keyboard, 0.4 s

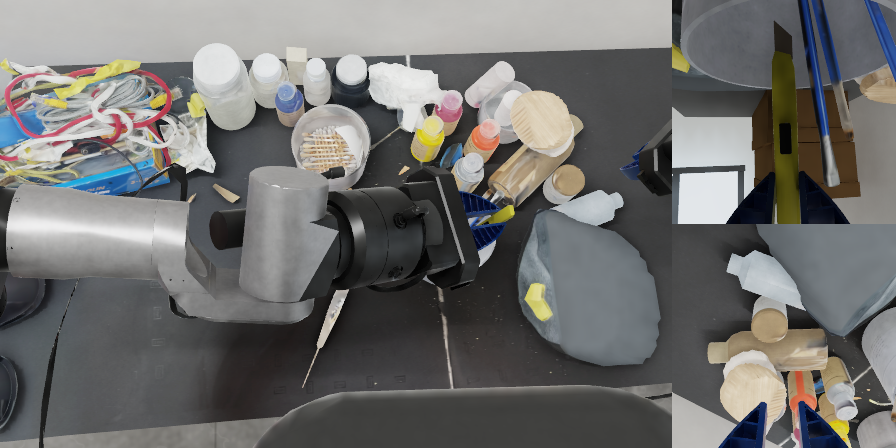R 309 680 231, -14 98 11, -72 -3 -69, 17. L 171 719 179, 78 58 24, -29 -1 96, 12. Camera 885, 0 97 23, 100 0 0

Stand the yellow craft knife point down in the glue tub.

L> a8 f33 s2 x12
